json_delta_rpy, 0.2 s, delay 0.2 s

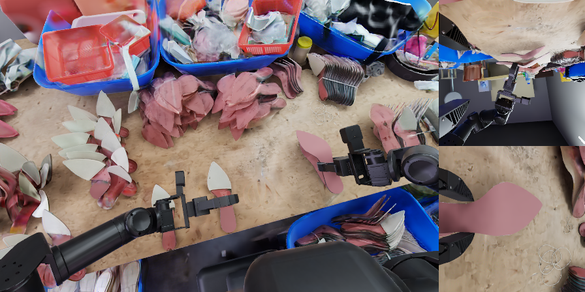R 354 -370 73, 41 4 -91, 6 -100 -2, 53. L 289 -3 139, -1 -100 -7, -14 -7 99, 81. Camera 159 80 856, 41 -9 -91, -22 -97 -1

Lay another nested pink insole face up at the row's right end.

{"right": {"position": {"x": 0.8, "y": 0.8, "z": 1.8}, "rotation": {"roll": 0.1, "pitch": -0.3, "yaw": 0.0}, "grip": 0.37}, "left": {"position": {"x": -1.1, "y": -0.6, "z": -0.9}, "rotation": {"roll": -0.2, "pitch": -0.2, "yaw": 0.2}, "grip": 0.86}}
